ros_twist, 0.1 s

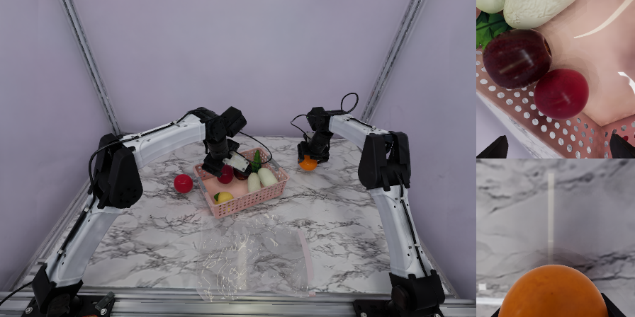R 534 -289 37, 24 8 -97, 1 -100 -8, 66. L 420 48 115, 40 -7 -91, -79 47 -39, 86. Camera -174 3 648, 76 -1 -65, 1 -100 2

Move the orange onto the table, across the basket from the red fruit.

right_twist: {linear: {x: 0.000, y: 0.000, z: 0.000}, angular: {x: 0.00, y: 0.00, z: 0.00}}
right_gripper: {position: 0.062}
left_twist: {linear: {x: 0.003, y: -0.005, z: 0.000}, angular: {x: 0.00, y: 0.00, z: 0.00}}
left_gripper: {position: 0.087}
